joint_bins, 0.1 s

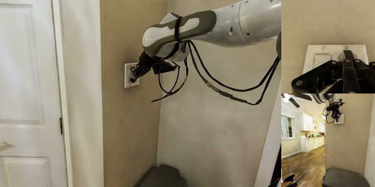R joints 5 -7 -6 -112 14 143 -23, 672 21 496, 61 16 -77, -27 96 -1, 0. Camera -43 476 663, 79 -55 -27, -57 -82 2

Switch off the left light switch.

127 130 124 131 132 126 121 1
